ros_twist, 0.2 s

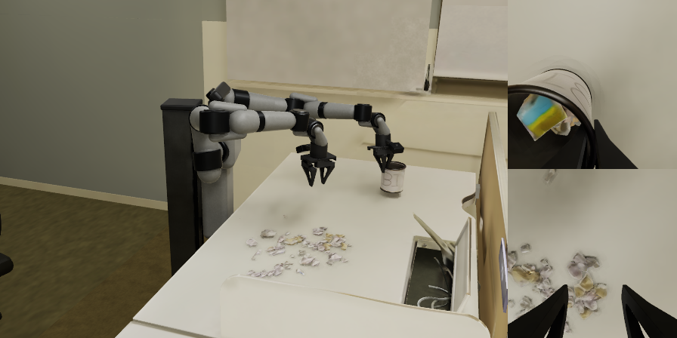R 391 -154 153, -1 0 -100, 83 56 -1, 44. L 636 114 109, 9 -18 -98, -91 -42 0, 5. Base. Camera 393 -1880 823, -11 93 -34, 99 12 0

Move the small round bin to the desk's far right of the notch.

right_twist: {linear: {x: 0.000, y: 0.000, z: 0.000}, angular: {x: 0.00, y: 0.00, z: 0.00}}
right_gripper: {position: 0.044}
left_twist: {linear: {x: 0.075, y: -0.029, z: -0.027}, angular: {x: 0.00, y: -0.01, z: 0.02}}
left_gripper: {position: 0.001}
cmd_vel: {linear: {x: 0.000, y: 0.000}, angular: {z: 0.00}}
